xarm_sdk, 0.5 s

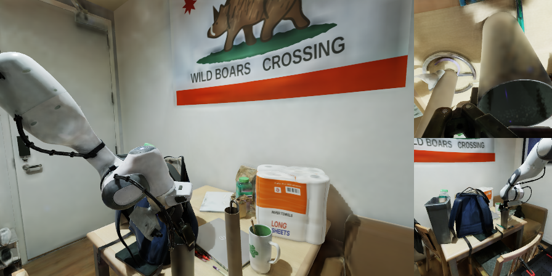R 625 -155 168, 34 -6 -94, 17 98 0, 81. Camera 223 -619 574, 74 66 -11, 66 -75 -1
arm.set_servo_cartesian([624.7, -154.8, 168.1, 179.8, 20.2, 169.9])
arm.set_gripper_position(778)

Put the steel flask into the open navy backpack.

arm.set_servo_cartesian([624.5, -154.6, 208.5, 179.8, 20.2, 169.8])
arm.set_gripper_position(395)
